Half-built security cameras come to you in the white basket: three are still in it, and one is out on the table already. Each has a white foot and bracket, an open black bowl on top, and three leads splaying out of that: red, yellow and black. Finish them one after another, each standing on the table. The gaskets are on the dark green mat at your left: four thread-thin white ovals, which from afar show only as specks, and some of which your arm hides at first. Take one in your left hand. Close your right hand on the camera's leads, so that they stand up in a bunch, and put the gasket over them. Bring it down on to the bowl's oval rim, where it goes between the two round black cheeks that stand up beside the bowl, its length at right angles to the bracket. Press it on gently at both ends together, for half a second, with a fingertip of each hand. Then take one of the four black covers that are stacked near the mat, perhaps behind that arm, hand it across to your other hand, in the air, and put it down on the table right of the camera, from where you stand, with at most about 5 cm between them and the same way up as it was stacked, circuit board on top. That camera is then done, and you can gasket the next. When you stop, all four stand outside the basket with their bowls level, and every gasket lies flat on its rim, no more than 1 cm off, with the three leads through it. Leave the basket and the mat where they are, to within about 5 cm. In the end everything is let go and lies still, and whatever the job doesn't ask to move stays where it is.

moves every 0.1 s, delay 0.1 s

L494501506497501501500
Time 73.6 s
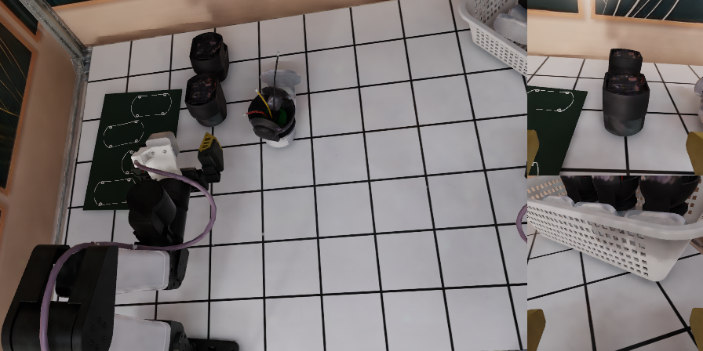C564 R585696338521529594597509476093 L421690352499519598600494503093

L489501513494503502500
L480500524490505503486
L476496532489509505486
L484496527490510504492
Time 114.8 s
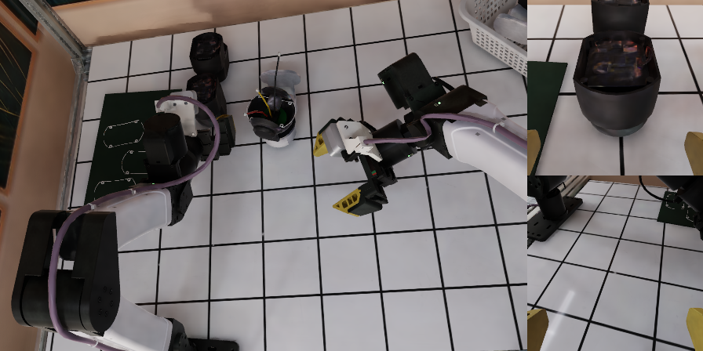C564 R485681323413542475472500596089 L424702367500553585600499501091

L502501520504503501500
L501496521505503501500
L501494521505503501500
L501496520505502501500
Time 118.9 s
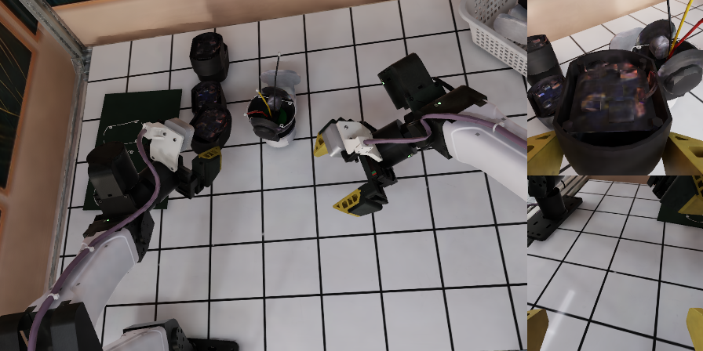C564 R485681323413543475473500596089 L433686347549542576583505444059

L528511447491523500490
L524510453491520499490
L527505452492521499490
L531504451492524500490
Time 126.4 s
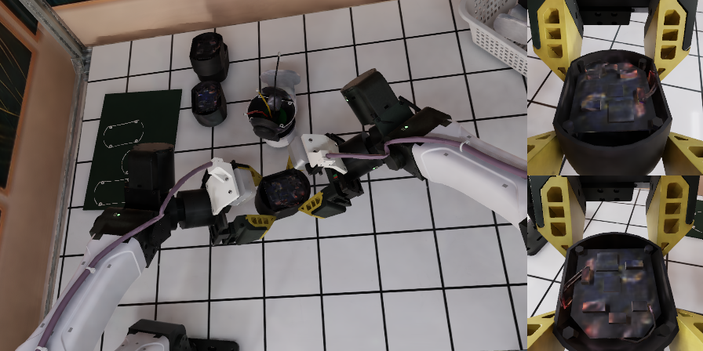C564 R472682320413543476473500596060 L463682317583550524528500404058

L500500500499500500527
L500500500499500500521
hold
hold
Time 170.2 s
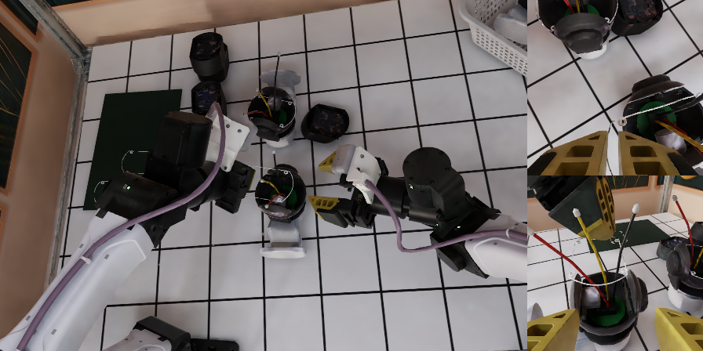C564 R481678322408521533534500594048 L453680329530582548587497451004

R500503498 L505505501
R500503498 L505506501
R500503498 L505505501
R500502498 L504502501
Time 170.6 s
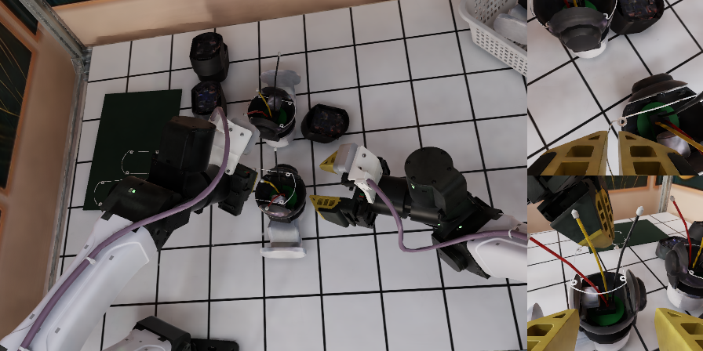C564 R482678322408521533534501594048 L454682329530582549587497451004

L504500501
L503499501
L503499501
L503499500
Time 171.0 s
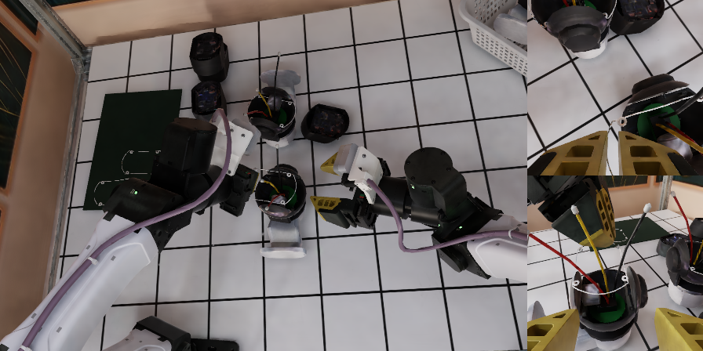C564 R482679322408522533534502594048 L454683329530582549587498451004

L503499500
L503499500
hold
hold
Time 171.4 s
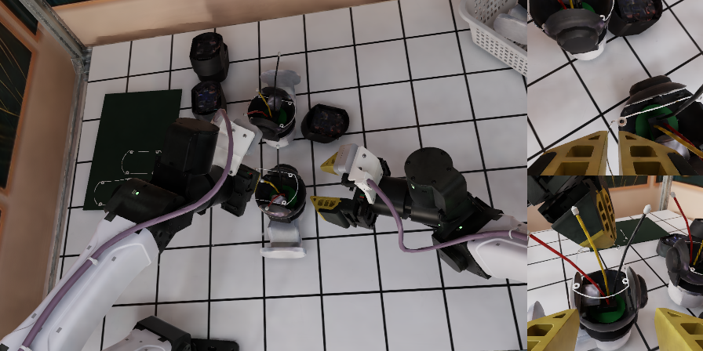C564 R482679322408522533534502594048 L454683329530581549587498450004

hold
hold
L500504501
L501509501500499500497
L500515501
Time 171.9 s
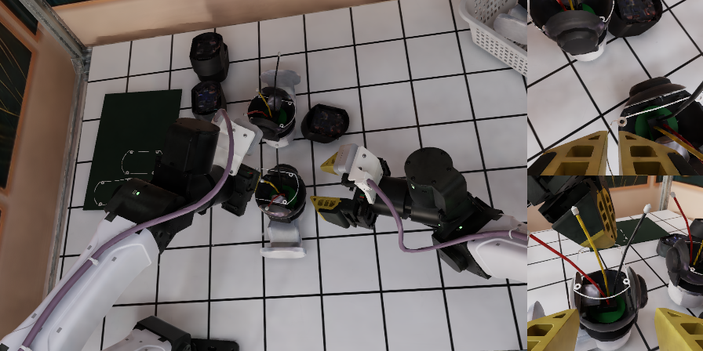C564 R482679322408522533534502594048 L455683329530581550587498450004

L500517500
L500512501
L502510502
L503509503
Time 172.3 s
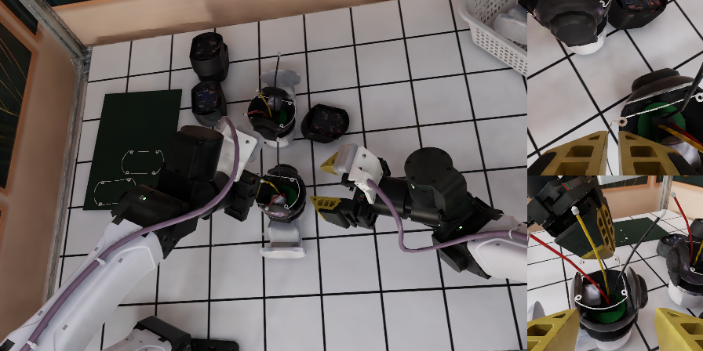C564 R482679322408522533534502594048 L454687329530581550587498451004

L504511501
L502510501
L503510501
L505510500
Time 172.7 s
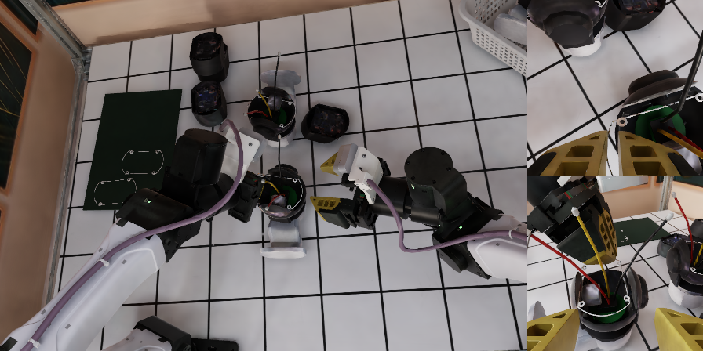C564 R482679322408522533534502594048 L455688329531580551587498451004

L506511500
L504511500
L501509501
L499508501
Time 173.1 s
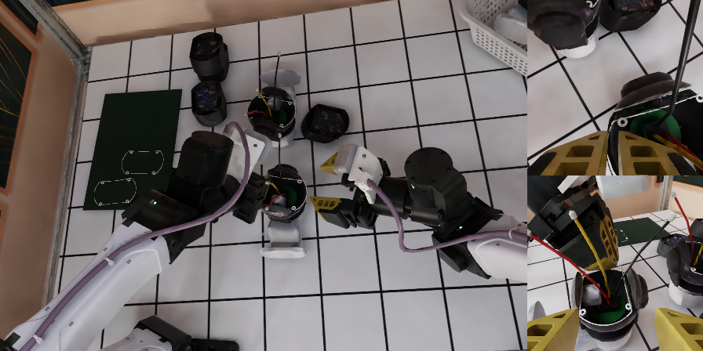C564 R482679322408522533534502594048 L457689329531580551587498451004

L499507500
L499507500497500501497
L499508500497500501497
L499507500
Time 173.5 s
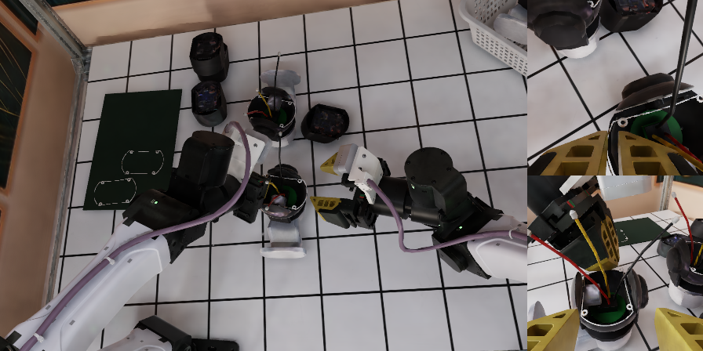C564 R482679322408522533534502594048 L457690329531580551587498451004

L499503499
L499501500
hold
hold
R496502501499501496490
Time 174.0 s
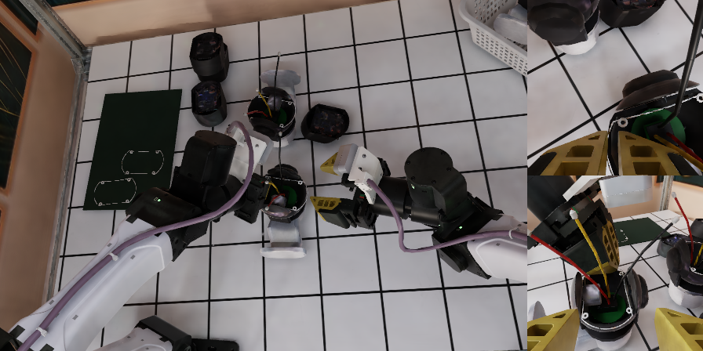C564 R482679322408522533534502594048 L457691329530581550587498451004

R493504501498502492490
R489506503497504486478 L500500499500500500514
R484504506498505483483 L500500499500500500510
R485504509498507481478 L500494499502500499507
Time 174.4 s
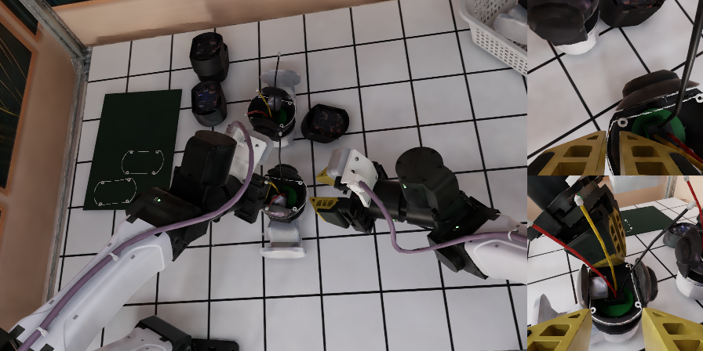C564 R480680320409529531533503594027 L457691329530581550587498451010

R489509509497507480486 L500489500503500498500
R495511509497507483493 L500488500504500498500
R499512508498506486491 L500485500505500498500
R501512507498505489492 L500483499505500497500
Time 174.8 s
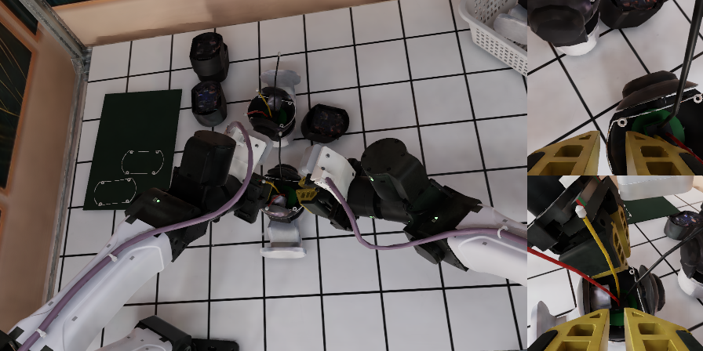C564 R475680320415542532536501593004 L457690329530581551587498451014

R499509507499505491500 L500483499506500497500
R496505508500504492500 L500483499505500497500
R495503508501503493500 L500484499505500498500
R495504508501503493500 L500486499505500498500
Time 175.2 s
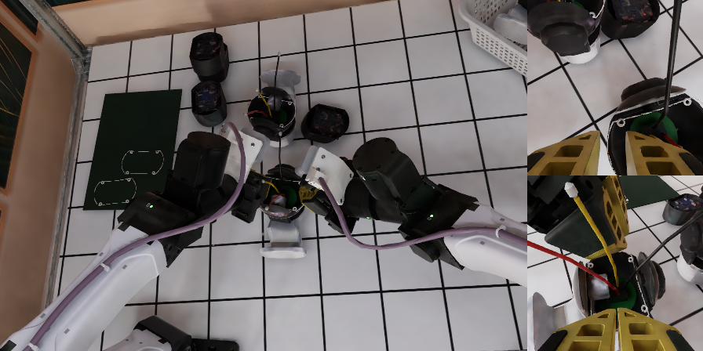C564 R475682320419549533538501593000 L457687329532578554587498451014

R496506508501503494500 L500488499504500498500
R497507507501502495500 L499490500503500498500
R497506508501502496500 L499492500
R497506508501502496500 L500493499
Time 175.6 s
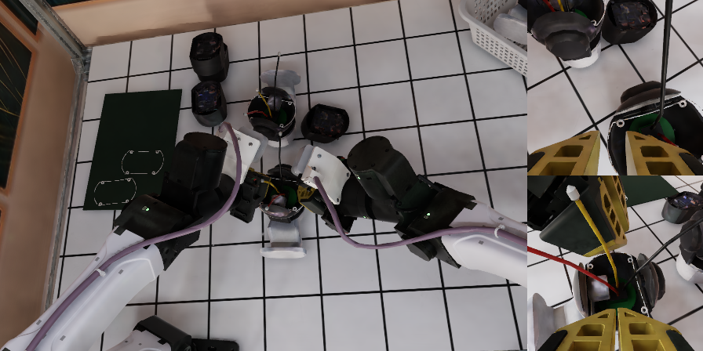C564 R475682320420551533539500592000 L457685329533577555587498451014

R496505508501502497500 L500493499
R497505506501502497500 L500493499
R498505503 L500494499
R499503502 L500496500
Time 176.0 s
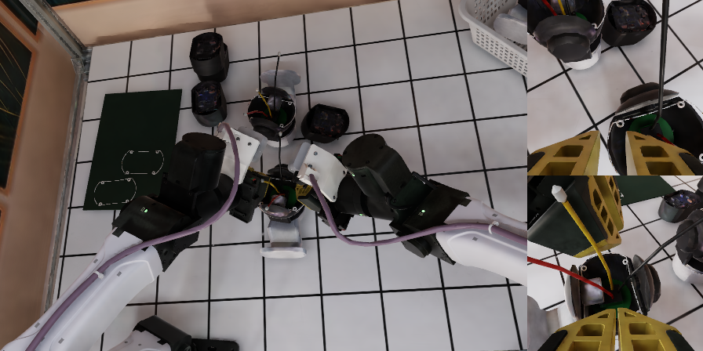C564 R474683322422552535540499592000 L457684329533576556587498451014

R500501501
R500499501
hold
hold
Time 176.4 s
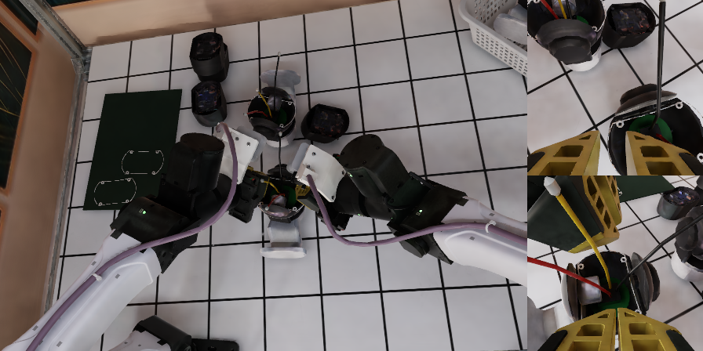C564 R474683322423553535541498591000 L457684329534575557587498451014

R500503499500499500500 L499505499498500501486
R500507499499498500500 L498510498496500502486
R500512499498498499500 L498516498494500504500
R500516499498499498500 L498522498492500505500
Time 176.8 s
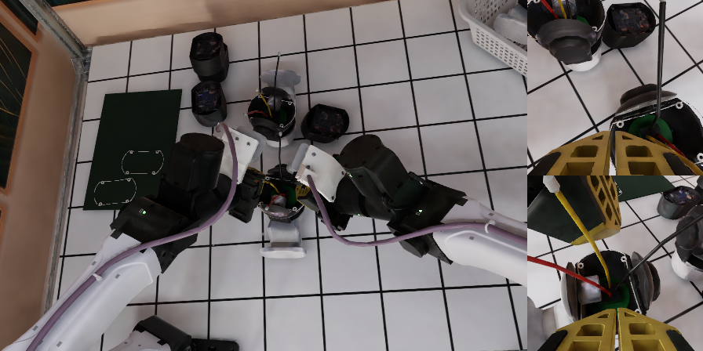C564 R474684322423554535540498592000 L457684329533575557587498451000

R500515499498499498500 L498524497491500505500
R500513500498499499500 L498521497492500504500
R501511500498499499500 L498518497493500504500
R501510500 L498517497493500504500
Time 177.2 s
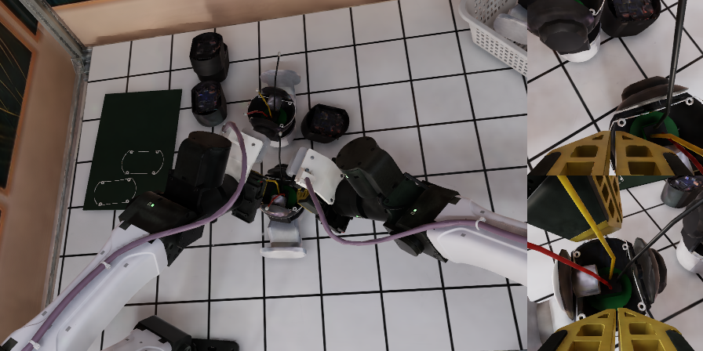C564 R474688322425557534540499592000 L457688329531579553587498451000

R500509499498499499500 L498517497493500504500
R500508499 L497516496494500504500
R500509499 L497515496494500503500
R501509499498499499500 L497514496494500503500
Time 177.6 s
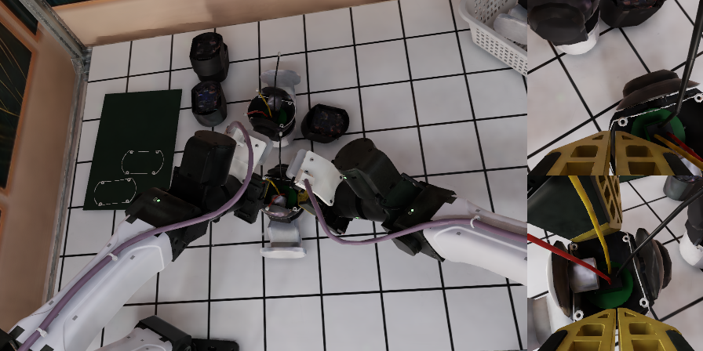C564 R474691322426558533540499592000 L457691329530581550587498451000

R501509499 L498514496494500503500
R501509499 L498513496495500503500
R501509499 L498513496495500503500
R502509499 L498512496495500503500
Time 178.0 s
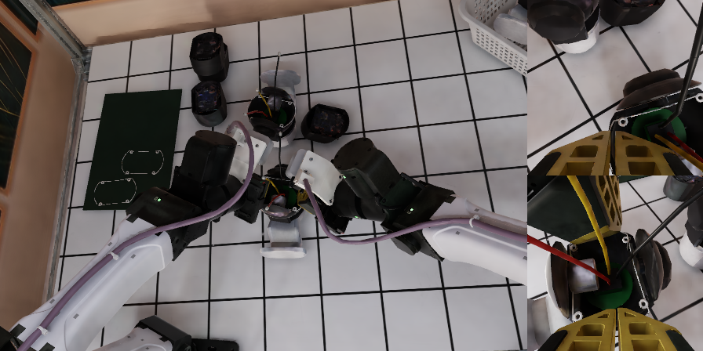C564 R474691323426558533540499592000 L457691329530582550587498451000

R501509498 L498512496495500503500
R501509497 L498512496495500503500
R501509496 L498512496495500503500
R503509496497500498500 L497510496496500503500
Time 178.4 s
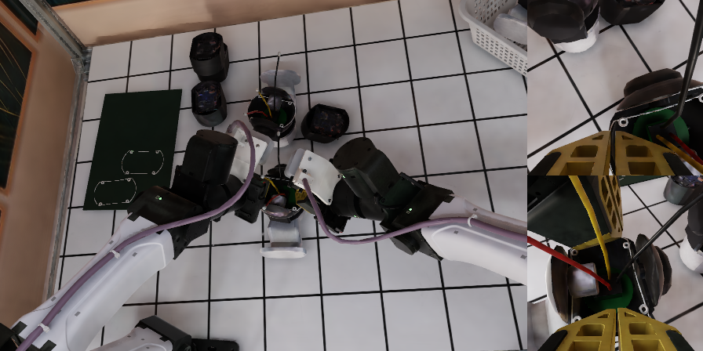C564 R473690323424557533539499592000 L457692329529582549587498451000

R504496496499500500500 L497492496502500499500
R504482496502500502500 L498475497508500496500
R505476496503500504500 L498469496510500495500
R504469496504500505500 L498467497511500494500
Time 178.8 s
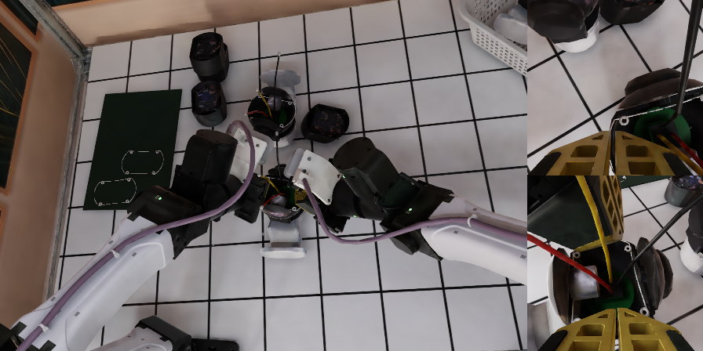C564 R473690323424556533539499592000 L457690329530581550587498451000

R504469496504500505500 L498478498507500496500
R503470497504500505500 L498489498504500498500
R502471498505500506500 L499494498
R501471499505500506500 L499493499
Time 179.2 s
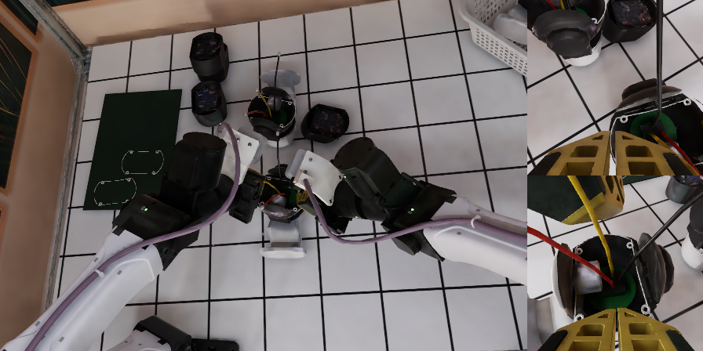C564 R474690322425558532539499592000 L457685329532577555587498451000

R501470499505500506500 L499493499
R501470499505500506500 L499493499
R500472500505500506500 L499493499
R499479501504500505500 L499495499
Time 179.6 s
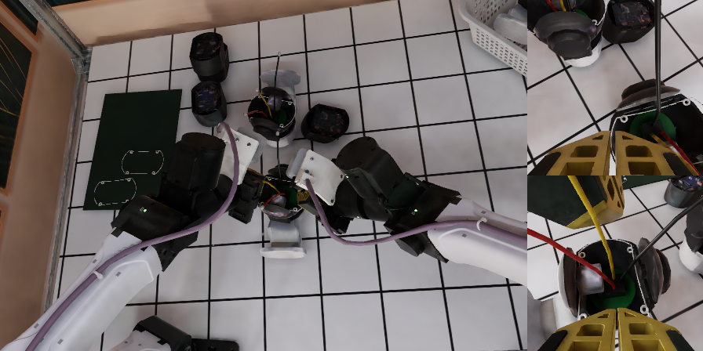C564 R474687322424556533539498592000 L457684329533576556587498451000

R499489501502500503500
R499496501
R499497501 L500502500
R499497502
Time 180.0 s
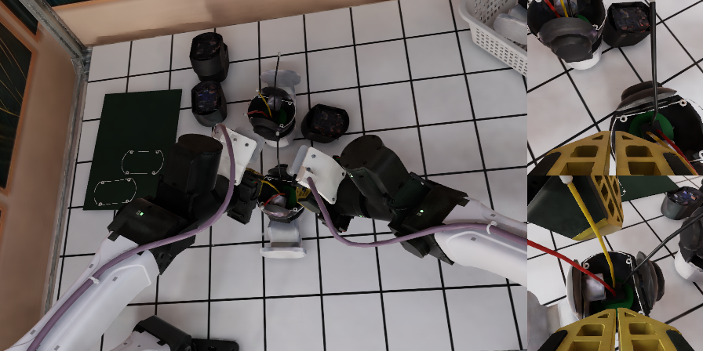C564 R474683321423554534538498592000 L457683328533575557587498451000

R499497502
R499497502
R499497502
R499498502
hold
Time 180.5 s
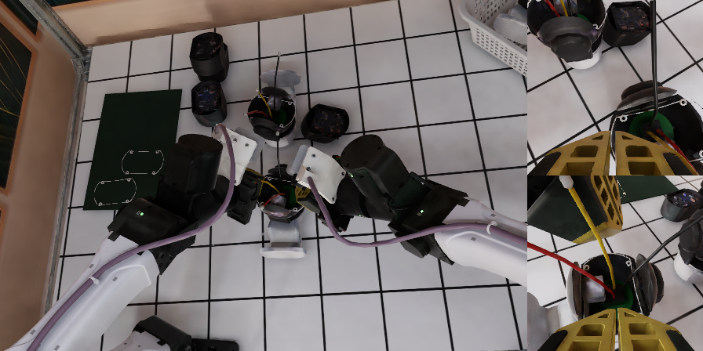C564 R474683321422553534538497592000 L457683328533575557587498451000

hold
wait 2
R507492497
R514483494
R519473498500493501516 L496490496
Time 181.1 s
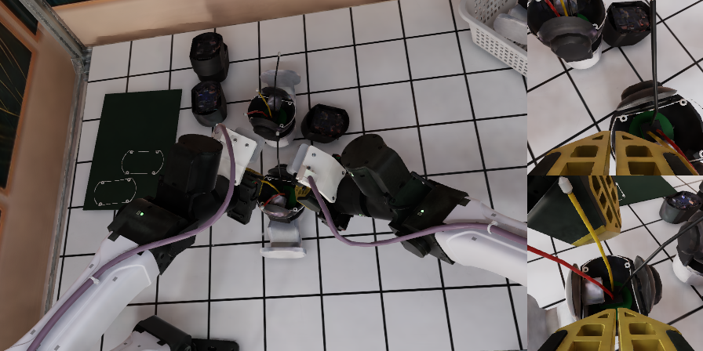C564 R474681322422552535539497592000 L457683328533575557587498451000

R521469502500486501516 L493480491
R516476506499481499531 L484479504502494499514
R508479505499477499520 L479478520505490498514
R501486498498477499510 L479482529506488498512
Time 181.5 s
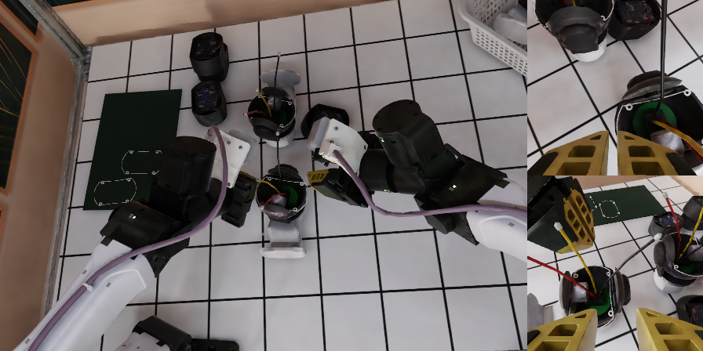C564 R481669327417546530532496595029 L453682327531576557589498454008

R500496497496477498519 L481487536506487498520
R502505497494478497519 L483489543508487497519
R503503499493478497510 L482487550511485497510
R504499499494479498518 L481486554513483496519
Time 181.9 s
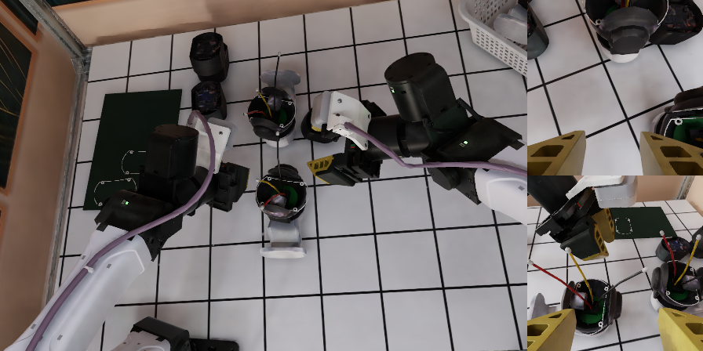C564 R482662330411543516515493599052 L445685334523578559594498466032

R504497498494478498518 L482485556515482497519
R504499496493479498510 L481485556515482497510
R504502496492480498514 L480488555516481498519
R505505493490481498514 L479490556516481498519
